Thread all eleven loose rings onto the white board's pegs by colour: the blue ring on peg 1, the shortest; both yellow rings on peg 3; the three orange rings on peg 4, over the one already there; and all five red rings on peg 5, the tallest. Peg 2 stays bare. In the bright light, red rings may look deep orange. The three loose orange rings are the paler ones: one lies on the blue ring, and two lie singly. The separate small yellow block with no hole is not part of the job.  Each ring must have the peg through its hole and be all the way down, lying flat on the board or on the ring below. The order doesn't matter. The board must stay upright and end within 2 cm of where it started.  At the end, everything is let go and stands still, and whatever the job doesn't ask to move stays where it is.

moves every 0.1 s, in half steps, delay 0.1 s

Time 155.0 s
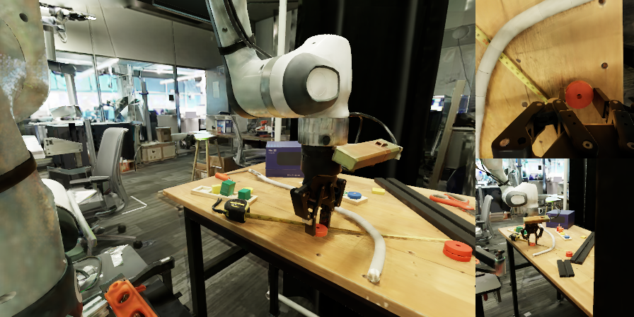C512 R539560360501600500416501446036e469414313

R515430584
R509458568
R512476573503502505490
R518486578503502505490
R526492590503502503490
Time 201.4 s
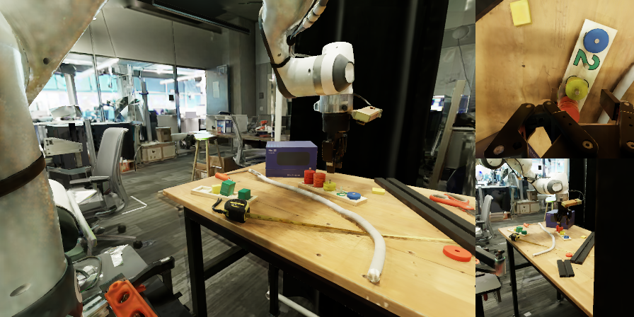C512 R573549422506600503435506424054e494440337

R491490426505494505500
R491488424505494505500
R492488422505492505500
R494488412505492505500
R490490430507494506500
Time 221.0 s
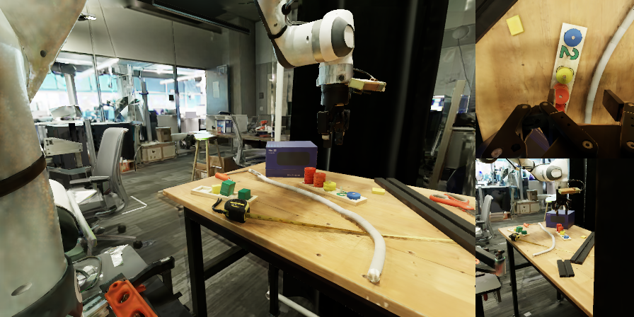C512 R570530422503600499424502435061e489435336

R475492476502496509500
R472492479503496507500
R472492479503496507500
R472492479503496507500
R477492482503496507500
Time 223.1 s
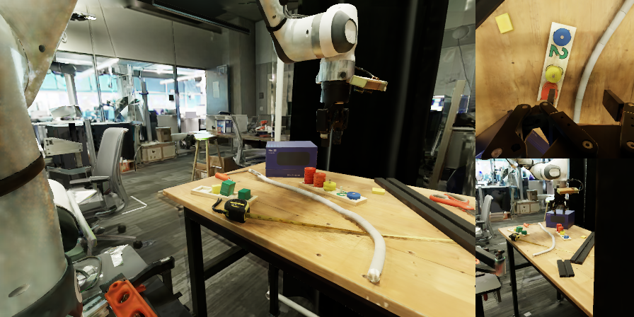C512 R566529418500600500425500434061e487431333

hold
hold
hold
hold
hold
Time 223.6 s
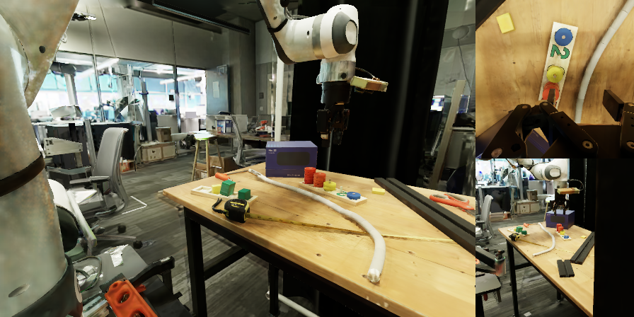C512 R567529419500600500425500434061e488432333

hold
hold
hold
hold
hold
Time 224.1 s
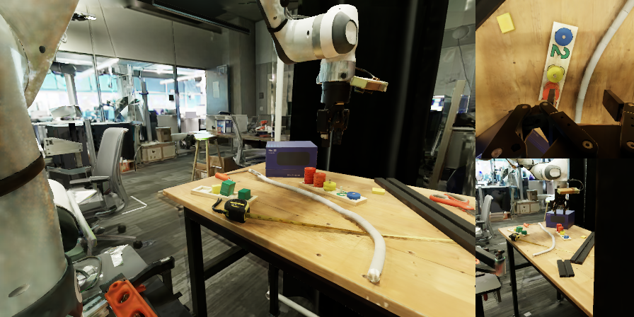C512 R567529419500600500425500434061e488432333

hold
hold
hold
hold
hold
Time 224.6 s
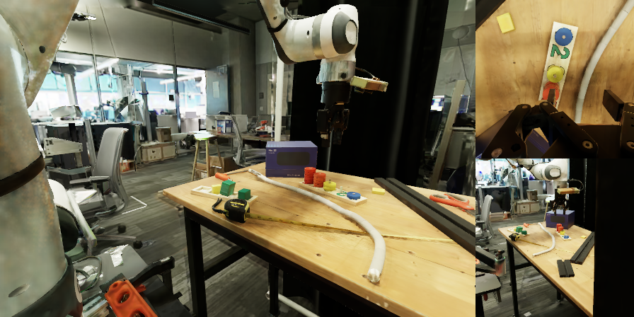C512 R567529419500600500425500434061e488432333

done
